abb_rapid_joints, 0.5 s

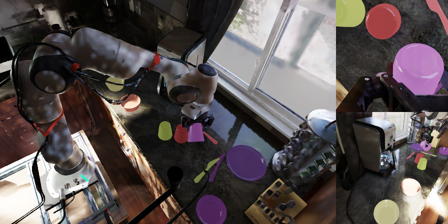R joints -3 8 -21 -117 4 124 95, 526 -226 145, -2 1 -100, 86 -51 -2, 65. Camera 107 -614 915, 37 54 -76, 82 -57 0
MoveAbsJ [-3.4,8.3,-20.5,-116.9,3.9,124.4,94.6], vmax, fine, tool0;
g_MoveTo 65.0;

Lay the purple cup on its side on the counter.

MoveAbsJ [3.5,25.0,-22.3,-105.8,-17.9,122.2,115.3], vmax, fine, tool0;
g_MoveTo 24.5;
